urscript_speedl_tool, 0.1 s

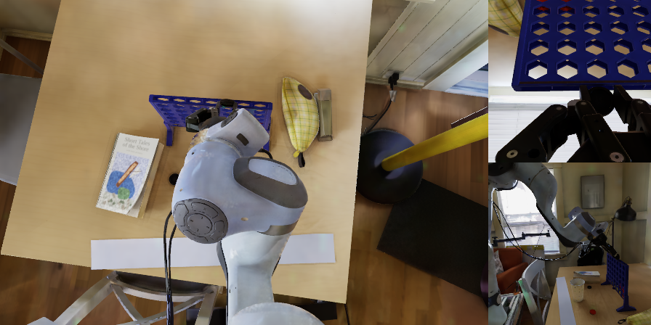R -37 702 226, 5 75 66, -100 0 7, 30. Camera 968, 0 99 16, 100 0 0

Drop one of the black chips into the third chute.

speedl(in_tool([-0.007, 0.000, -0.005, 0.00, 0.00, 0.00]), a=5)
rq_move(254)
